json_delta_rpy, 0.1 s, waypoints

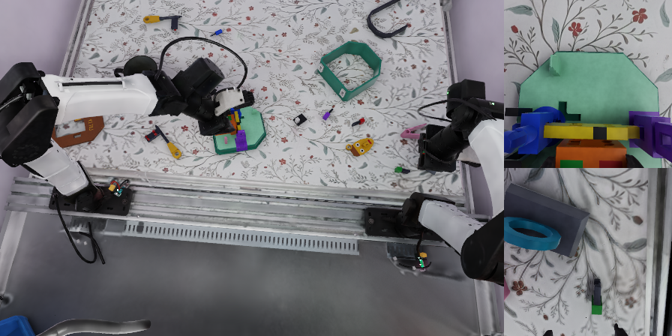R 151 -421 84, 3 -4 -100, -99 11 -3, 39. L 222 66 66, 15 -50 -85, -95 -30 1, 44. Camera -154 -21 854, 31 2 -95, 8 -100 1

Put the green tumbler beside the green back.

{"right": {"position": {"x": -10.8, "y": 5.6, "z": -7.5}, "rotation": {"roll": 1.5, "pitch": 1.6, "yaw": -0.7}, "grip": 0.43}, "left": {"position": {"x": 11.3, "y": -8.0, "z": 14.2}, "rotation": {"roll": -3.6, "pitch": -3.1, "yaw": -1.0}, "grip": 0.30}}
